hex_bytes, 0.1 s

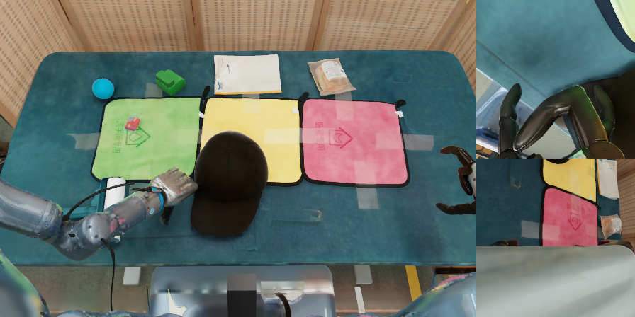R 401 611 303, -51 71 49, 2 -55 83, 96, tips -18 78 133, -24 158 136, -35 86 99, -47 84 79, -64 80 72. L -145 811 324, 17 91 -38, 62 20 76, 95, tips 36 76 129, 48 157 129, 46 83 83, 57 81 65, 70 83 52. Camera 844, 0 87 50, 100 0 0

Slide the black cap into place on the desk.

80080080080080080001C8008008008008008008008008008008008008008008007737EC83C81180C82E000800800800800800800800800800800800800800800800
